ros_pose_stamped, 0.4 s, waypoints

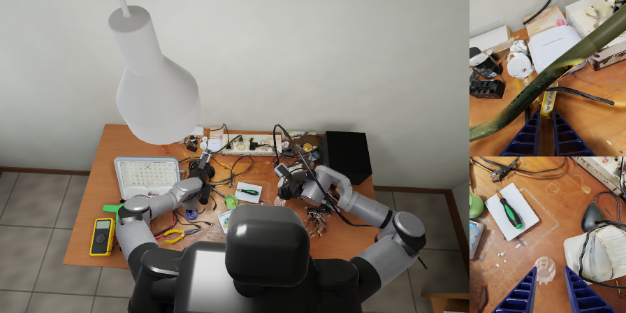R 389 -146 136, 31 32 -89, 71 -70 0, 35. L 551 201 12, 82 -7 -57, -23 -95 -21, 16. Camera -20 29 1246, 44 3 -90, 6 -100 0
right_pose: {position: {x: 0.3894, y: -0.1464, z: 0.1364}, orientation: {x: -0.898, y: -0.376, z: -0.212, w: 0.090}}
right_gripper: {position: 0.0354}
left_pose: {position: {x: 0.5511, y: 0.2013, z: 0.0121}, orientation: {x: -0.872, y: 0.153, z: -0.463, w: 0.040}}
left_gripper: {position: 0.0159}

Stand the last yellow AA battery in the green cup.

right_pose: {position: {x: 0.3894, y: -0.1464, z: 0.1364}, orientation: {x: -0.898, y: -0.376, z: -0.211, w: 0.090}}
right_gripper: {position: 0.0362}
left_pose: {position: {x: 0.4641, y: 0.1640, z: 0.0746}, orientation: {x: -0.942, y: 0.004, z: -0.335, w: 0.013}}
left_gripper: {position: 0.0097}
